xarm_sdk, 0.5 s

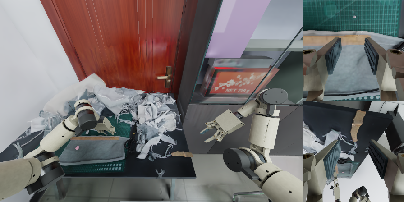R 437 -298 166, -8 58 -81, -99 -15 -1, 41. L 512 271 81, 22 -5 -97, 0 -100 5, 34. Base. Camera 121 -2 675, 77 0 -63, 0 -100 1
right.set_servo_cartesian([437.0, -298.3, 166.4, -179.5, 36.0, -81.3])
right.set_gripper_position(460)
left.set_servo_cartesian([512.4, 270.5, 80.7, 177.3, -12.9, 0.5])
left.set_gripper_position(380)
base.move(0.0, 0.0, 0.0)

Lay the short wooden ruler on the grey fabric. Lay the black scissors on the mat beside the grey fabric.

right.set_servo_cartesian([436.9, -298.4, 166.6, -179.5, 35.9, -81.3])
right.set_gripper_position(468)
left.set_servo_cartesian([532.8, 157.7, 46.8, 179.1, -16.2, -0.4])
